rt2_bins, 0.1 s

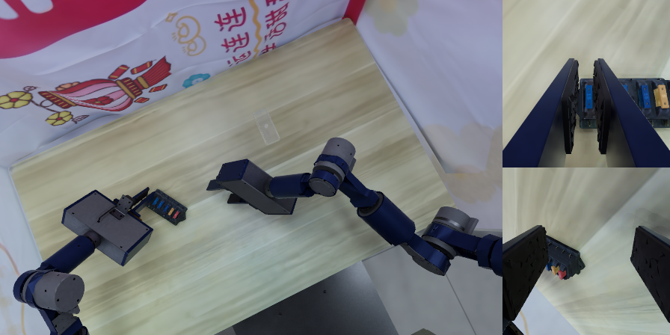R 459 77 64, 28 55 -78, -69 -46 -57, 58. L 526 243 64, 33 -55 -76, -85 -52 0, 9. Camera 372 51 868, 14 -8 -99, -43 -90 1

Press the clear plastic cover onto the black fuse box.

0 135 103 130 95 101 147 82 128 128 135 128 128 129 232
